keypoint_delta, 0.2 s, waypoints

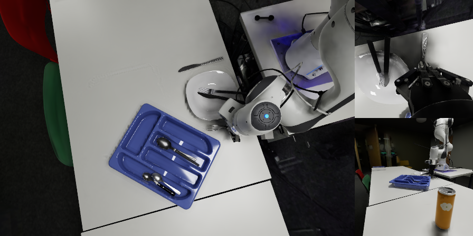R 219 802 148, 1 99 11, 7 11 -99, 7. Camera 817, 1 97 22, 100 -1 0

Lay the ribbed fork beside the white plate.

R494496497495500493494498506
